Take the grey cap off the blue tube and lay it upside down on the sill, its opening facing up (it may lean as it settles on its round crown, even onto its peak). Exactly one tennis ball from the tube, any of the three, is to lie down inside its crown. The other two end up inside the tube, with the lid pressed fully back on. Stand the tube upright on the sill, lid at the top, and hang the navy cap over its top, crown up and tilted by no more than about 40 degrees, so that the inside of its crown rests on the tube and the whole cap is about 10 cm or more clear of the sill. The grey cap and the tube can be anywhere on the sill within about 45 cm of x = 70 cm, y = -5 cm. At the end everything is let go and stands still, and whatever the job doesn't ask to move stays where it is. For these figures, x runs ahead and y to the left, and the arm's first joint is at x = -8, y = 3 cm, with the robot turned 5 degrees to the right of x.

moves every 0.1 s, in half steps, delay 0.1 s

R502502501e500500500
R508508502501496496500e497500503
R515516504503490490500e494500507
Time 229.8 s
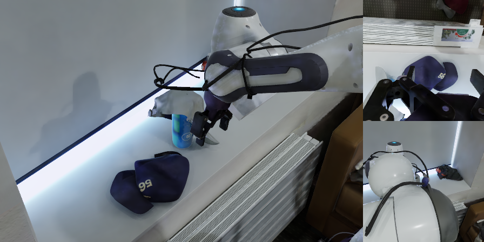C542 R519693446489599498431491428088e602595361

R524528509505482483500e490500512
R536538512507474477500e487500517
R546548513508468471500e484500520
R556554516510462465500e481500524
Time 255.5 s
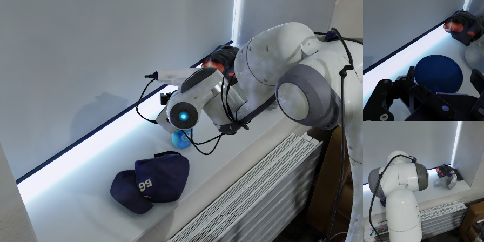C542 R502718525501550587600500499088e567616406

R488518520
R489518518
R491516518
R492512512
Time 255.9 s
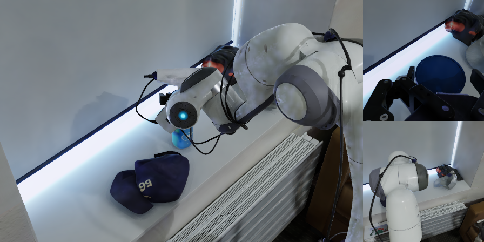C542 R502719526500551586600500500088e566617407

R496508507498500501460
R498502501498500501460
R499496498500500500460
R501496496500500500460
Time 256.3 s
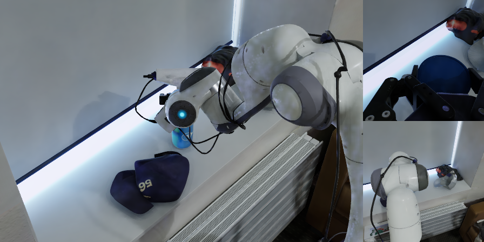C542 R501721528500552586600500500078e566618408

R501496496500500500460
R501496496500500500460
R501496496
R501496496
R503496497
R503496497
R503496497
R503496497
R503496497
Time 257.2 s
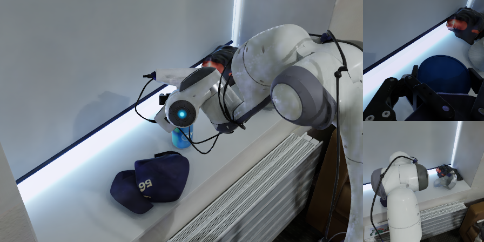C542 R500720527500552586600501500078e566618408

R503496497
R503496497
R503496497
R503496497
R505496497
R502496499
R502498499
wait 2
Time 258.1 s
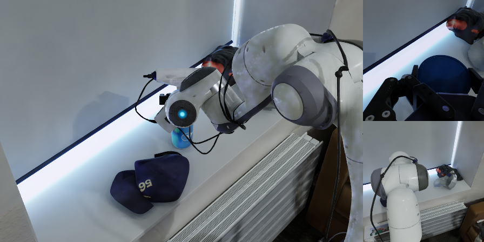C542 R501720527500552586600500500078e566618408

hold
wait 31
R501488502
R501476502
R505466505
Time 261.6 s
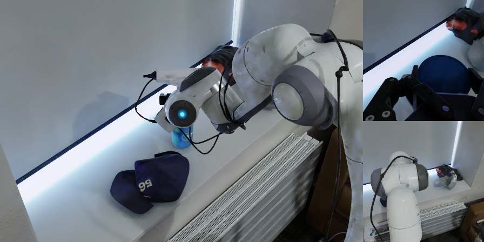C542 R501720527500551586600500500078e566617408

R510462509
R527468520
R546480534498498499490
R563492547
